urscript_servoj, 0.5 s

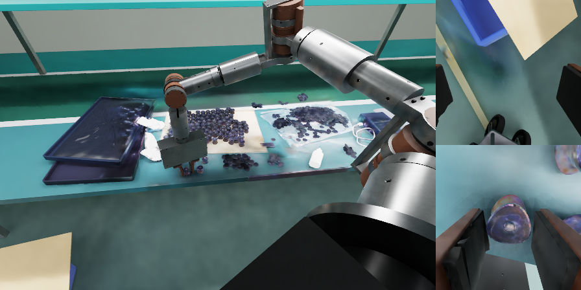R joints 6 67 -18 -77 100 74 75, 579 -232 25, 0 0 -100, -20 -98 0, 28. L joints -113 -107 73 -119 24 121 -25, 563 459 -35, 24 2 -97, 64 -76 15, 72. Torso joints 348. Base. Head -35 43. Camera 138 -45 582, 59 -43 -68, -58 -81 0
servoj([0.1026, 1.1632, -0.3161, -1.3430, 1.7485, 1.2980, 1.3088]) # right
rq_move(157) # right
servoj([-1.9751, -1.8633, 1.2721, -2.0846, 0.4242, 2.1108, -0.4355]) # left
rq_move(1) # left
set_torso([0.348])
set_base([0.000, 0.000, 0.0000])
set_head([-0.6189, 0.7498])

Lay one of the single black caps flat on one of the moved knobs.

servoj([0.1490, 1.1559, -0.3046, -1.3531, 1.7767, 1.3390, 1.3055]) # right
rq_move(159) # right
set_head([-0.6161, 0.7495])
